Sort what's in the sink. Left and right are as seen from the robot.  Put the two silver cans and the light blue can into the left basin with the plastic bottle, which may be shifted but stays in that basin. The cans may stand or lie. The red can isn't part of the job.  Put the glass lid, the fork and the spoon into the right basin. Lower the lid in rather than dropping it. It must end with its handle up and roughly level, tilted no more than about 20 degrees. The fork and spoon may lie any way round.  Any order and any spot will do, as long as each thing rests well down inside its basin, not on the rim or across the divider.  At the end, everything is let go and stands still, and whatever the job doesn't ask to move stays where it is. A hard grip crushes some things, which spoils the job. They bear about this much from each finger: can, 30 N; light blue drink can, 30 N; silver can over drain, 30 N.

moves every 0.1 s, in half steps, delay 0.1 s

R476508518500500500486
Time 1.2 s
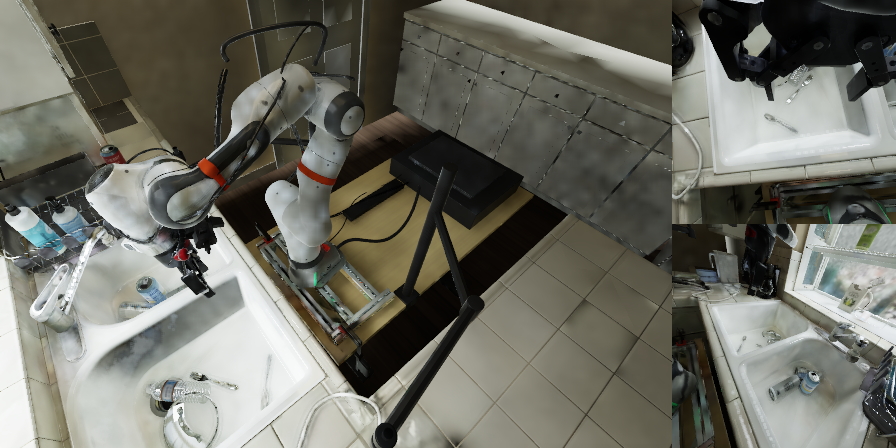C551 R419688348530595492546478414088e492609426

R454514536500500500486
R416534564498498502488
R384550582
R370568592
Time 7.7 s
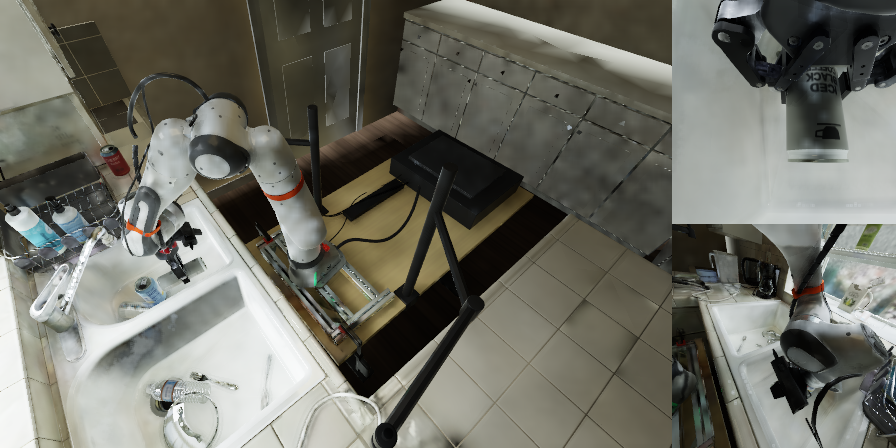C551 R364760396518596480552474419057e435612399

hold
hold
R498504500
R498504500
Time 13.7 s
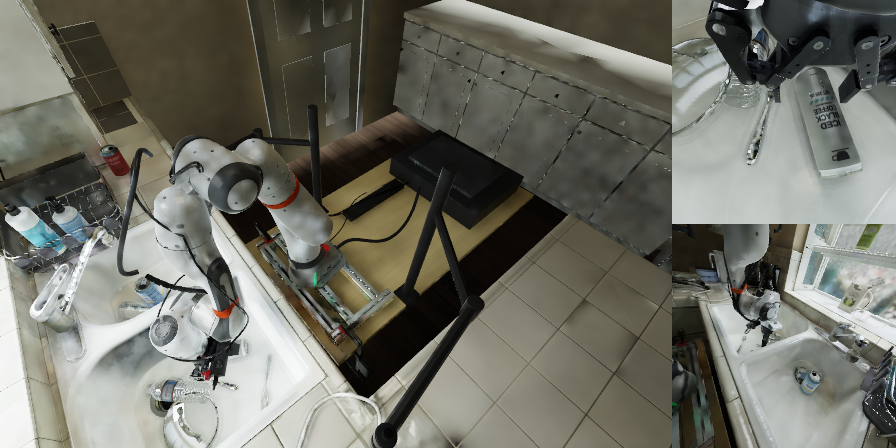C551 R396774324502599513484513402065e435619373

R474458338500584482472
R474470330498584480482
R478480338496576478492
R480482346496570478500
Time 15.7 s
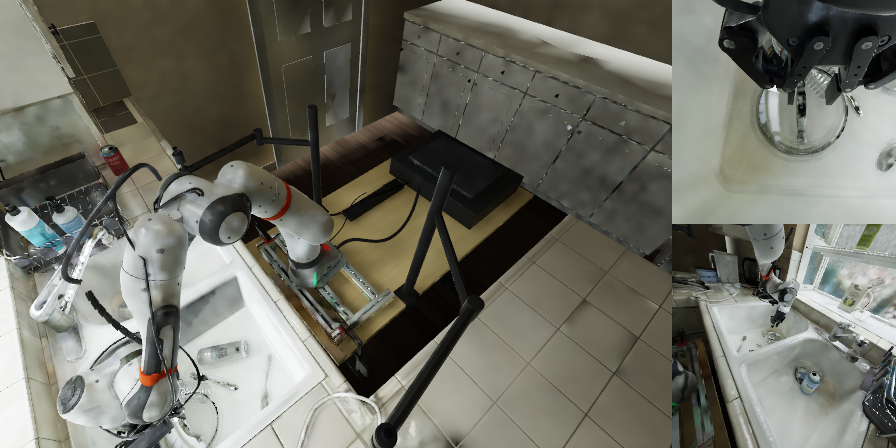C551 R389767284521598501428516432042e428632361

R510558498492496502500
R512578496492498504500
R514588498494500504500
R512576498
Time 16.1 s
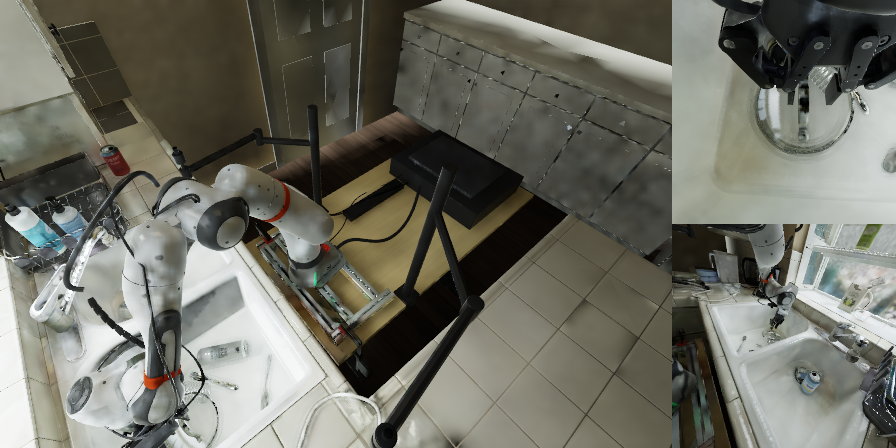C551 R391775284521598500429515431042e427634359

R510558496
R504532494
R500514494496500506500
R496502492496500506460
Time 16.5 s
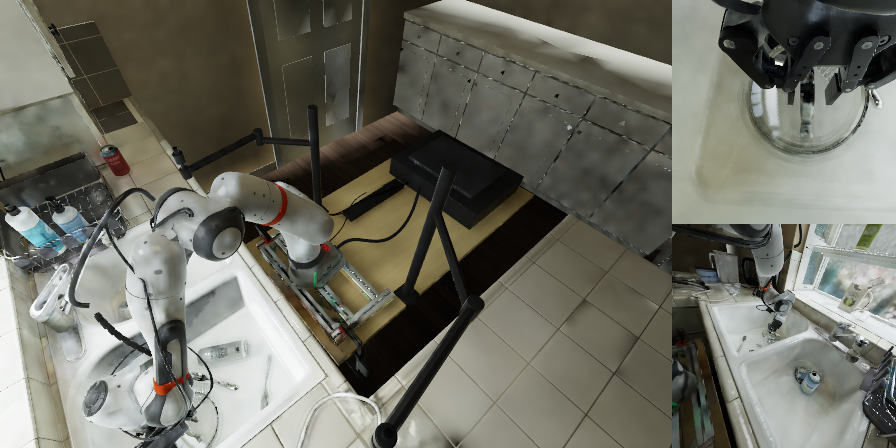C551 R392782285522598500429516431042e425638357

R496500492496500506460
R498500494496500506460
R498500494496500504470
R500502498498500504480
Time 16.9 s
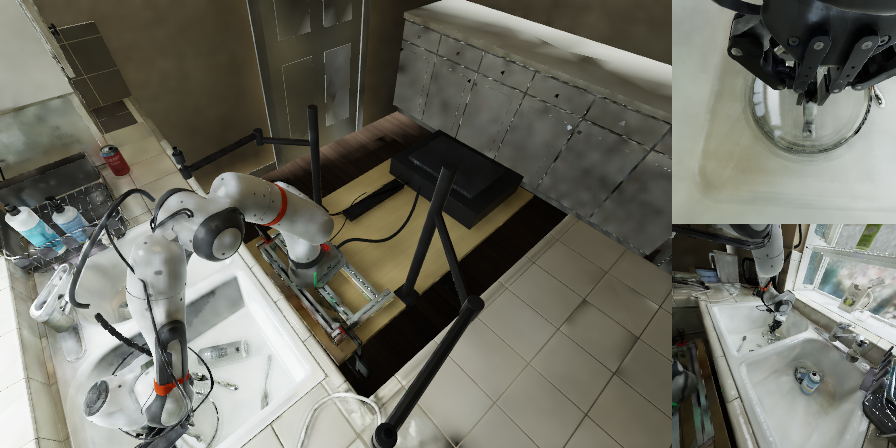C551 R392782284521598499429514431017e425638357

R502502502500500502484
R502502504500500502484
R500500506500500502484
R498480510
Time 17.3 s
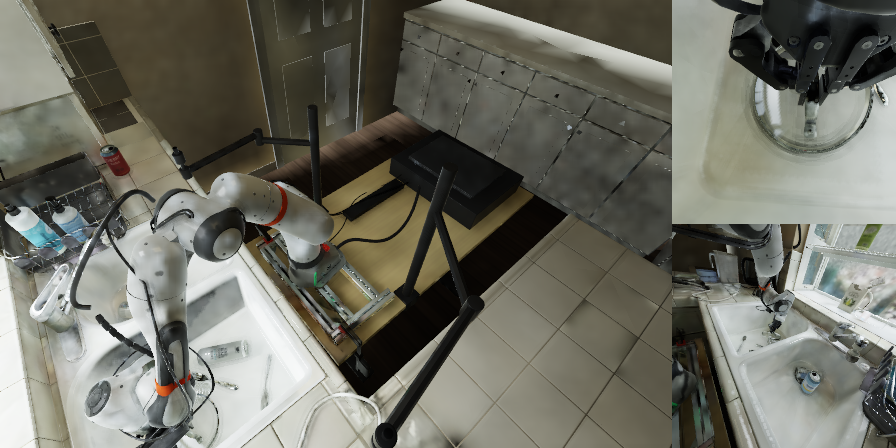C551 R392782283520598498429513431017e425638357

R496458512
R494420518
R490382518
R492364520
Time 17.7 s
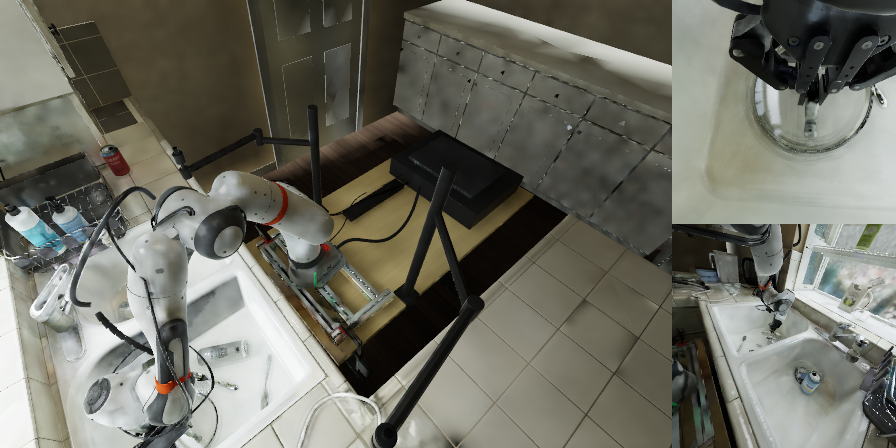C551 R390776283518598497429511431017e428634359

R494358524
R500394524
R504430522
R506464520504500496490
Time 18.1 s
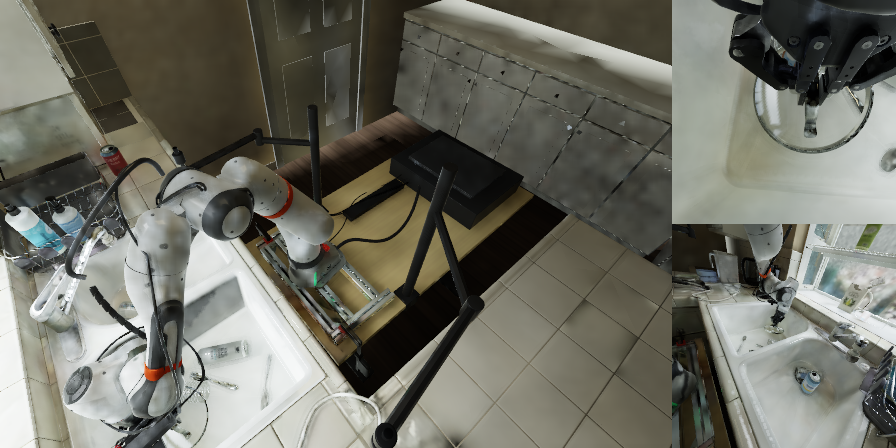C551 R389763284518598496429510431017e431628363

R506480518504500496490
R504484514504500496490
R502482510
R500480508
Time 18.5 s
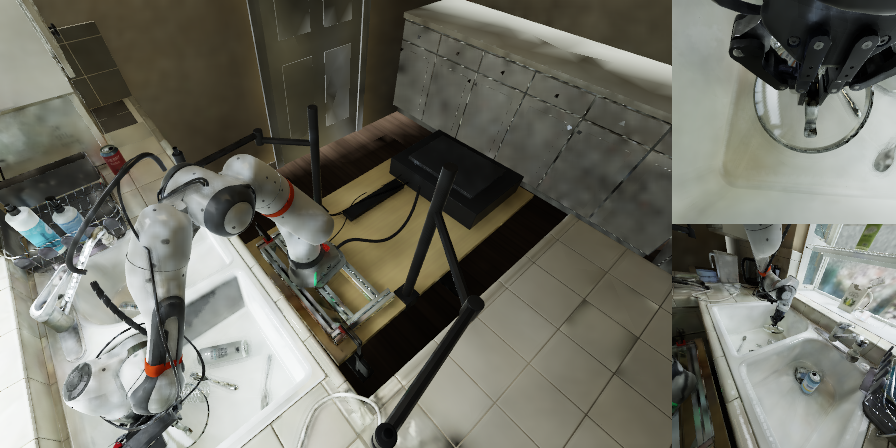C551 R390763286519598498429512431017e432626365

R500480504
R498486502
R500494500
hold
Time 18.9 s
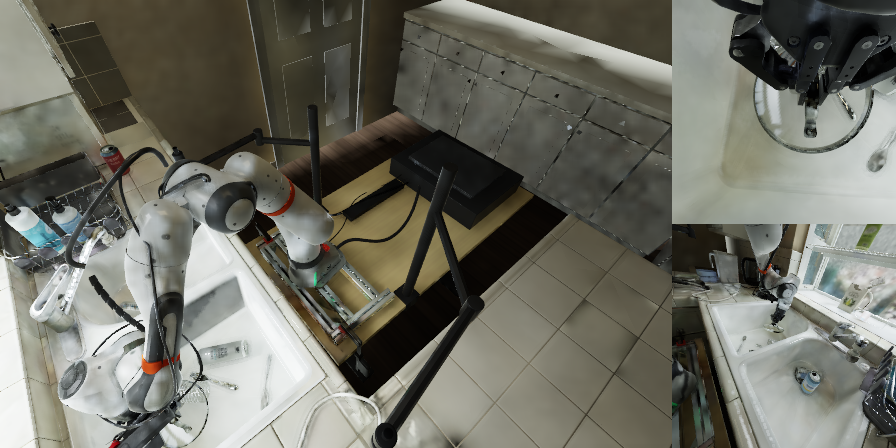C551 R390760287519598498429513431017e432625365

R500504498
R500506498
R500506498
R500506498
R500506498
R500506498
R500504498
R500504496
R500502496
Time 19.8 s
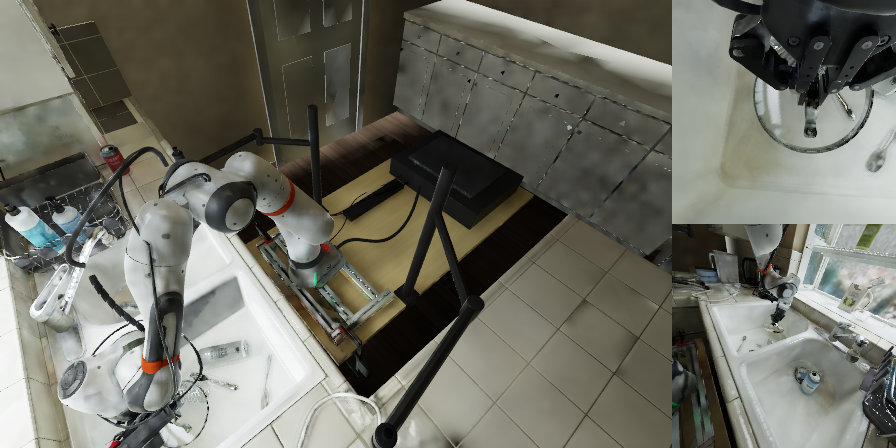C551 R390760287519598499429513431017e432625366

R498500496
R498500496
R498500496
R494468500
R490436504496498500490
R476390528496496502490
R466352552494496502490
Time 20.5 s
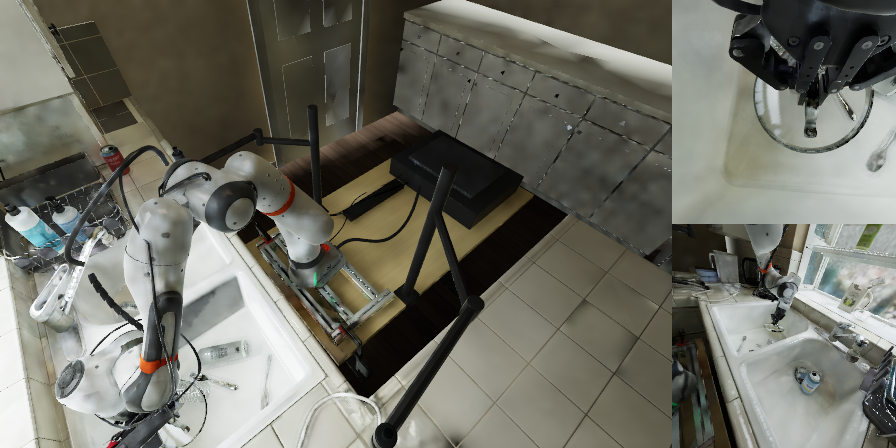C551 R388756286519598497429512430017e434623368

R456334584494496502490
R452334608494496502490
R452352634494498502490
R454370646494498502490
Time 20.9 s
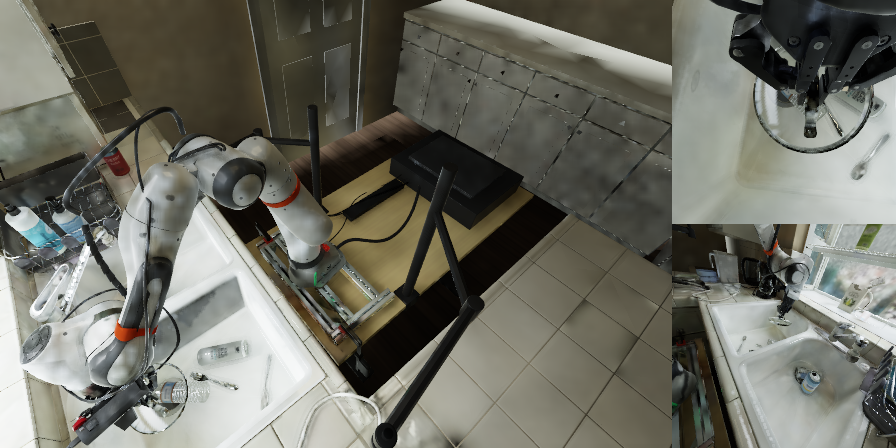C551 R378733297518598494431508428017e439615379

R456390658
R458402662494498500490
R462416666494498500490
R464426670494498500490
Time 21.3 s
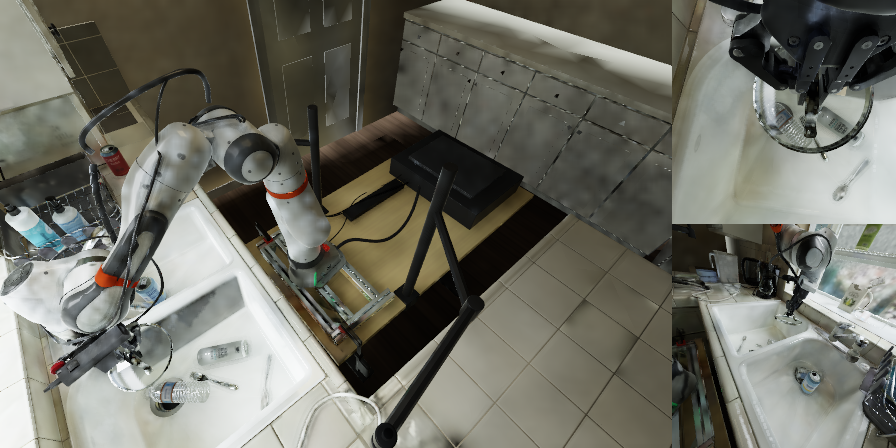C551 R369717319518598491432505427017e446609390

R468440674494498500490
R472452676494498500490
R476468680494500500490
R480480682494500500490
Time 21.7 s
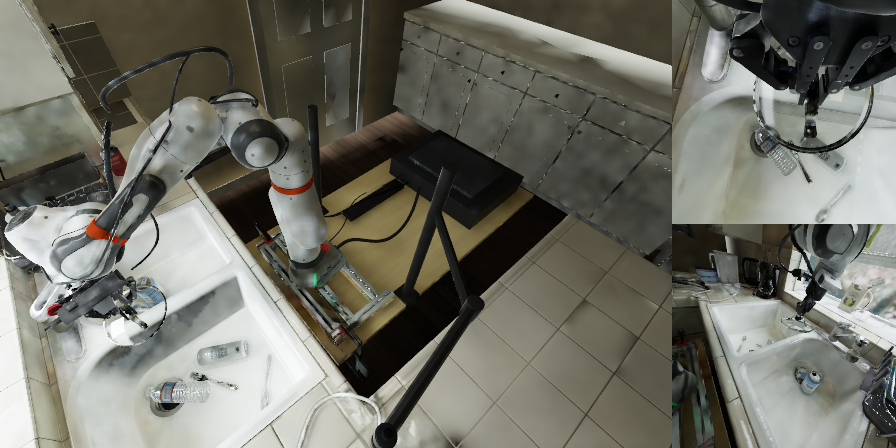C551 R361710345518598488432503426017e451606399

R486498682494500500490
R490512682494500500490
R498536676494500500490
R504554672494502500490
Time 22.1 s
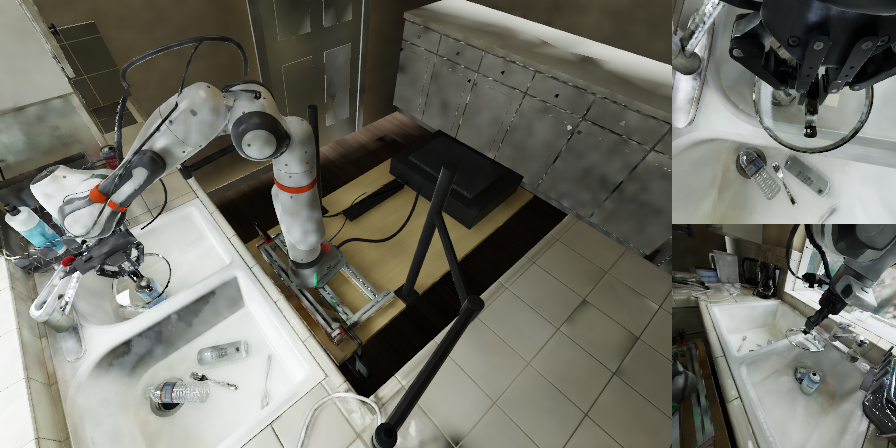C551 R357711372518597484432500426017e454605405

R512582656492502500490
R514604642492504502490
R518632612492504504490
R522654588492504504490
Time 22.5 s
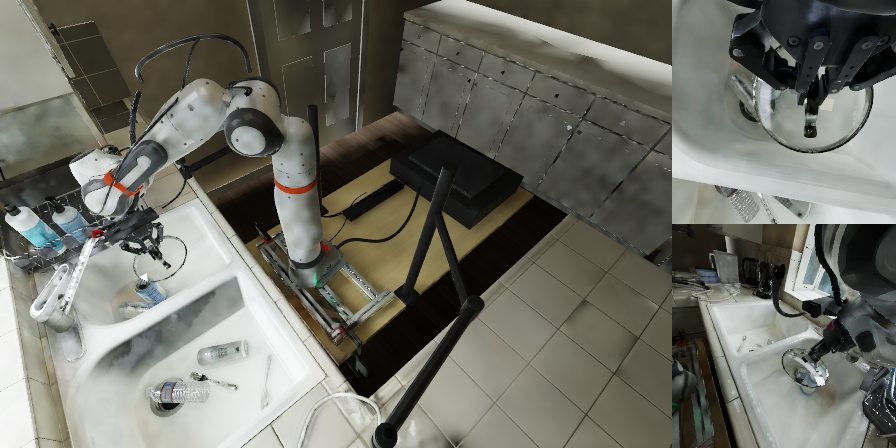C551 R359724395518596478431497427017e451606408

R528672550492504504490
R530682526492506504490
R530674498492506506490
R528664482492504506490
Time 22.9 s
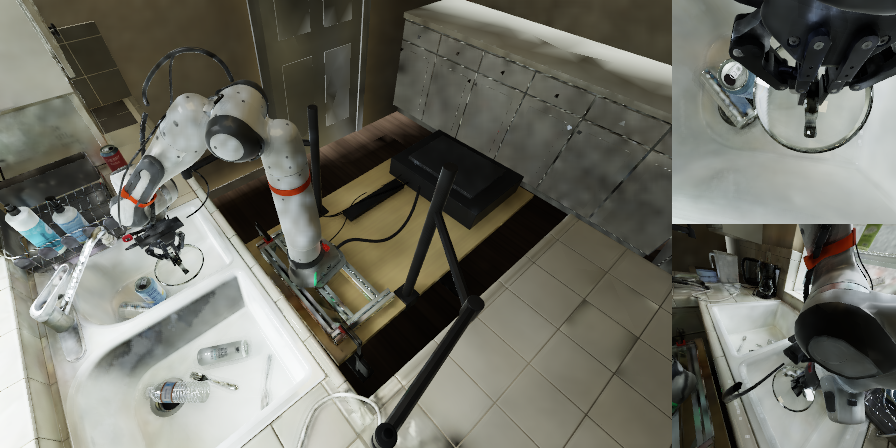C551 R363749400516594471430491430017e441609406

R520636480496504506490
R510610484498502506490
R502582496
R498562506
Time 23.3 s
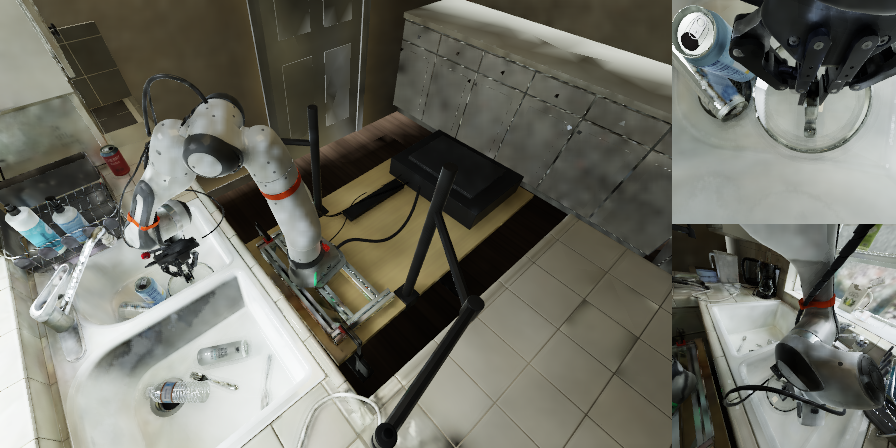C551 R367768395514593467429487431017e429614401

R494536512
R490518514
R488506514
R488500512
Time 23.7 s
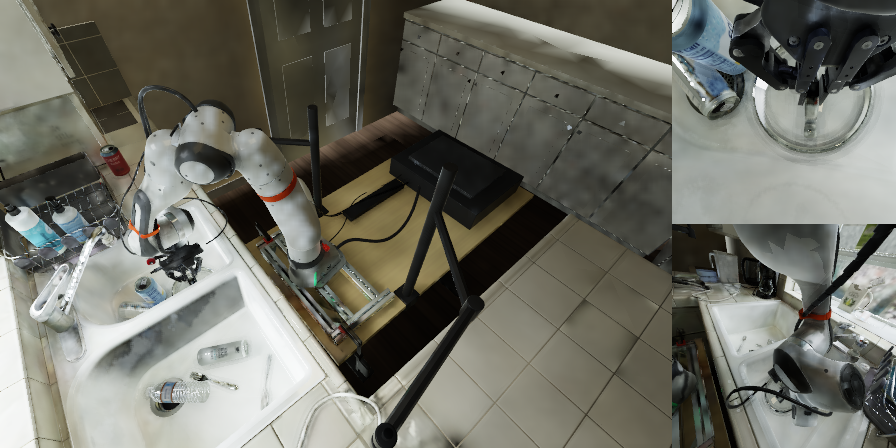C551 R367773396514594467429486431017e425617400

R492500508
R498500506
hold
hold
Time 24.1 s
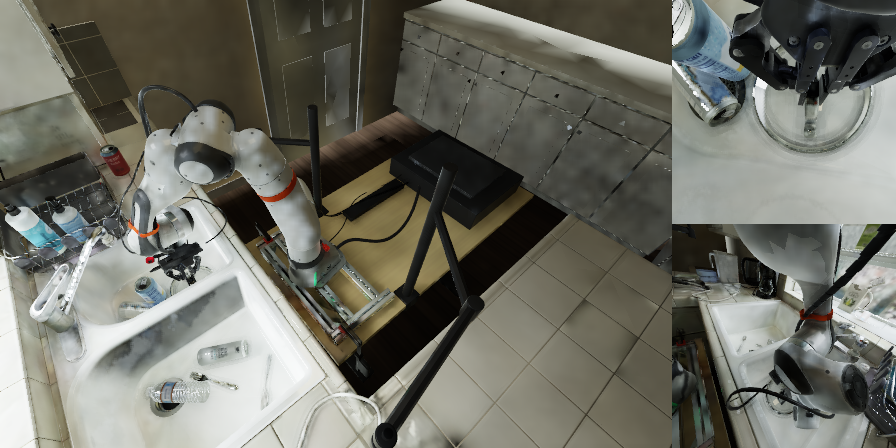C551 R366772397512594468429486431017e425617400

hold
R504502500
R504502500
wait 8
R500498500500500500522
R500498500500500500522
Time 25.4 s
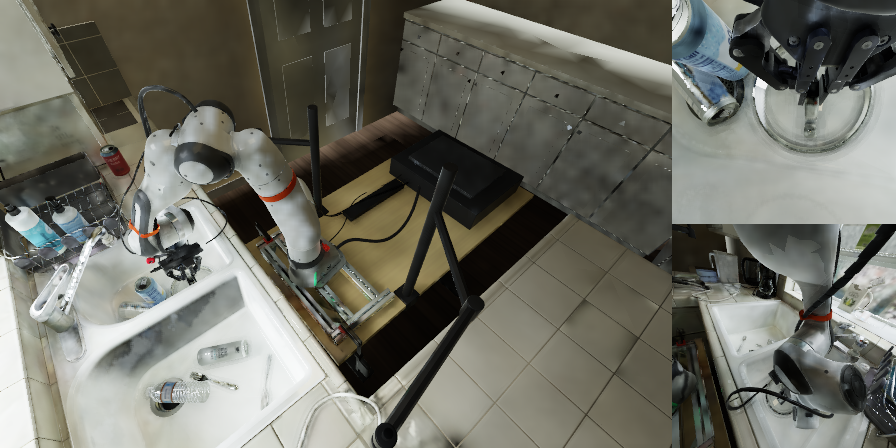C551 R366773397513594468429486431021e425617400

R500496500500500500522
R500496500500500500513
R496474508
R494452516
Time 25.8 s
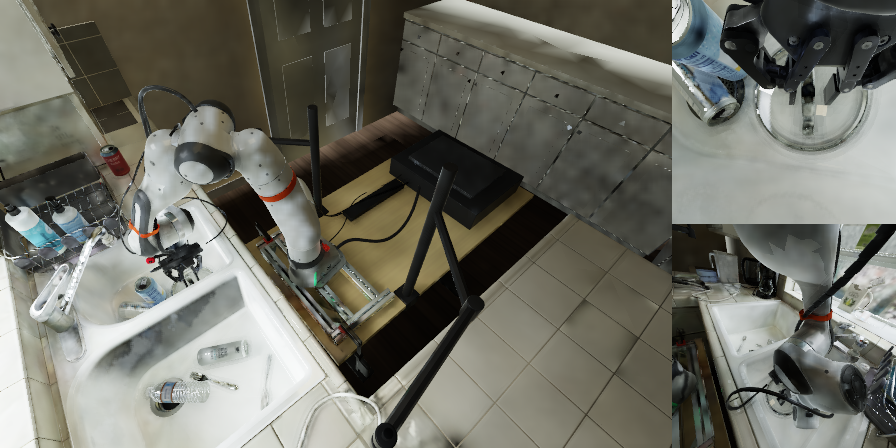C551 R365772397512594469429486431038e427616401

R486432508510504502500
R480418496518510504500
R472414468524514506500
R466416446530518512500
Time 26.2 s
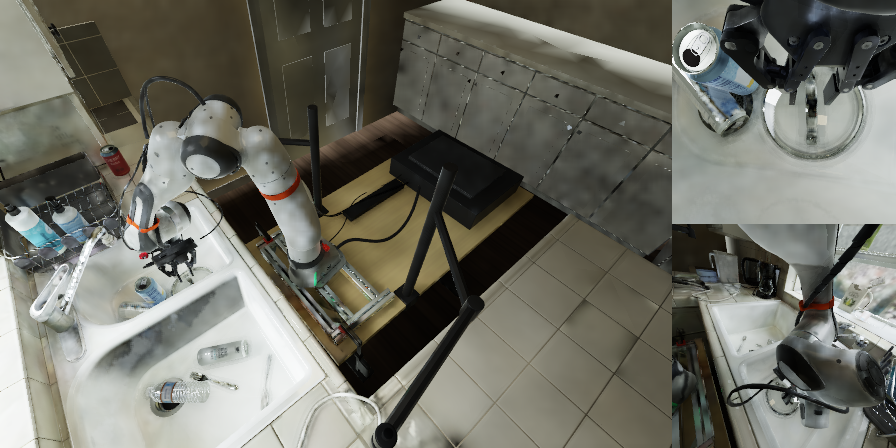C551 R360763398509596475427489432038e432613401

R460428436532518514540
R456440436532520516540
R446454446532520516540
R436462458534520516533
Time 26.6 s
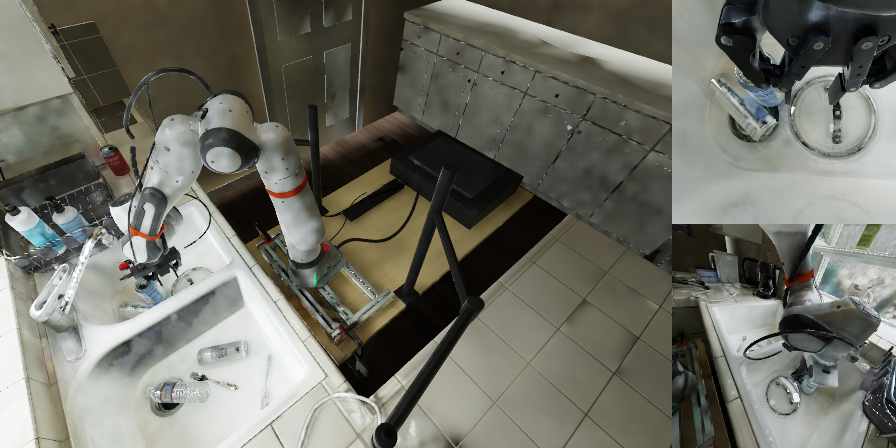C551 R353752387498600490423493437059e439610400

R420470474536520514524
R408476484536520512515
R410492500534520508505
R418510512536518502500
